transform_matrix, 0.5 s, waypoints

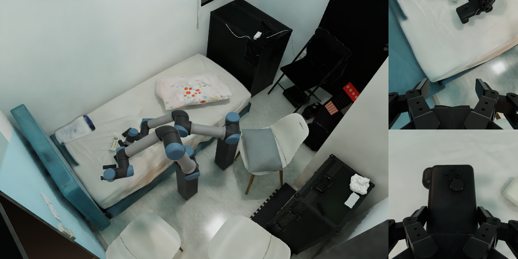R 494 578 473, 6 50 -86, 99 -12 1, 73. L 204 801 779, 38 -5 -92, -47 -87 -15, 70. Camera -857 917 2775, 42 -36 -83, -65 -76 1
right matrix: 0.097 0.993 0.063 0.494 0.858 -0.115 0.501 0.578 0.505 0.005 -0.863 0.473; gripper: 0.073
left matrix: 0.795 -0.472 0.381 0.204 -0.493 -0.869 -0.046 0.801 0.353 -0.152 -0.923 0.779; gripper: 0.070

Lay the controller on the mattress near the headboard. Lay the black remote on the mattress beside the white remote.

right matrix: 0.097 0.993 0.062 0.494 0.858 -0.115 0.500 0.578 0.504 0.005 -0.864 0.448; gripper: 0.033
left matrix: 0.796 -0.471 0.381 0.205 -0.492 -0.869 -0.046 0.801 0.353 -0.151 -0.924 0.779
